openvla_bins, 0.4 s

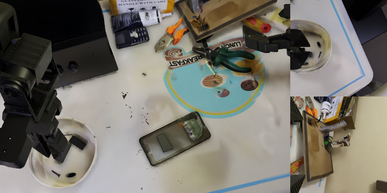R 264 -181 738, -38 -47 80, 88 -45 15, 108. L -190 109 656, -1 58 82, -98 -17 11, 10. Camera 783, 0 -33 -94

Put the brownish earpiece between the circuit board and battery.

128 128 128 128 128 128 255 165 122 131 128 120 104 0
